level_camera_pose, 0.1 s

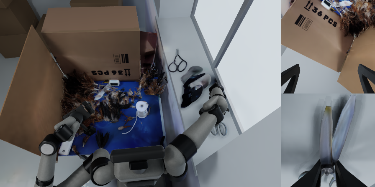R 479 1054 476, -2 95 -32, 99 5 9, 20. L -297 753 389, -5 61 79, -82 43 -39, 89. Camera 1282, -1 85 53, 100 1 0
R620763369498595468599505509020 L426688347495561579418543461089

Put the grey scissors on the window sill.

R620764370498595469599505510000
